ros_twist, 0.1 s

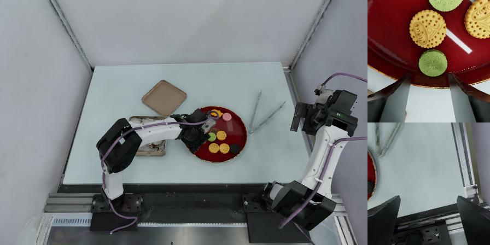R 225 -425 228, 55 -15 -82, -26 -97 0, 85. L 255 -7 40, 25 -28 -93, -76 -64 -1, 56. Camera -175 0 967, 51 3 -86, 1 -100 -3

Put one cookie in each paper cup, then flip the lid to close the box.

right_twist: {linear: {x: 0.000, y: 0.000, z: 0.000}, angular: {x: 0.00, y: 0.00, z: 0.00}}
right_gripper: {position: 0.085}
left_twist: {linear: {x: -0.004, y: 0.005, z: -0.004}, angular: {x: 0.00, y: 0.00, z: 0.00}}
left_gripper: {position: 0.055}
